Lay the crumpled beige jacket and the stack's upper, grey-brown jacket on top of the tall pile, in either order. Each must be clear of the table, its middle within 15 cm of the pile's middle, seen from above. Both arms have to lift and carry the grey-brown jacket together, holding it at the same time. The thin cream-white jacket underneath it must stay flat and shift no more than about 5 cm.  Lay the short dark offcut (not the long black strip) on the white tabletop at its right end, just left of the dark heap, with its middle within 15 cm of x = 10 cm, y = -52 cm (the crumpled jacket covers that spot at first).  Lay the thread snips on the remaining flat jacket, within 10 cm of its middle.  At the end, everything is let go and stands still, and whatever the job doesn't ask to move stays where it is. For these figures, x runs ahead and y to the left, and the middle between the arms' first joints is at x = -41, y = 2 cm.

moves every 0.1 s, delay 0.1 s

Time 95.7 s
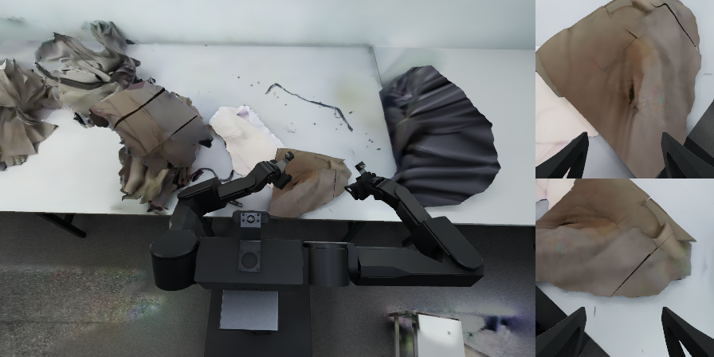C560 R591755389457572555580500561066e633691297 L524758400547580537563500422062e429745370

R537497488501502499500 L533541523497497503500e532493508
R512498496 L524536523499497504500
R503500497 L521535519498497503500
R501497499 L514527513498497502500
R501496499 L507522509498497502500
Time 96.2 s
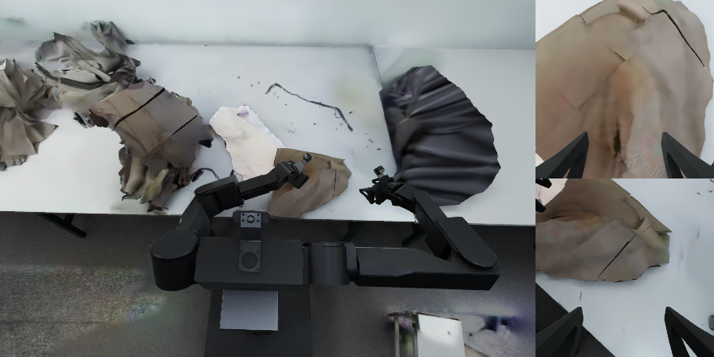C560 R602754385458569558581500559070e632679294 L541772407545581537562500422062e444743373

R501496499 L501514506498498501500
R500497500 L498511502498498501500
R499499500 L498508501
R498498500 L498507501
R498499500 L498507501
L498508501
L499507500
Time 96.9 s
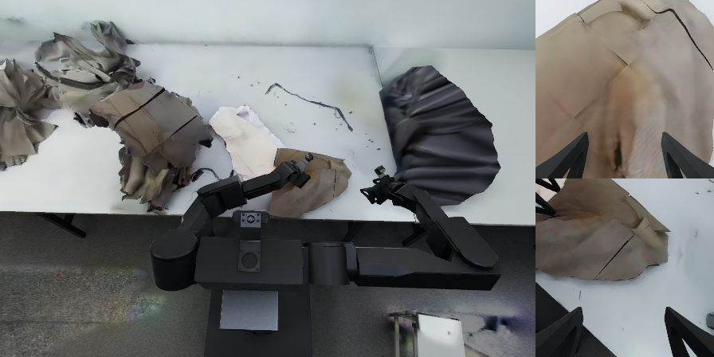C560 R603753385458569558581499559070e632678294 L542775409544582537563500422062e446743372

L500505499
L500502499
hold
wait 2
L503505501
L505511501500498500500
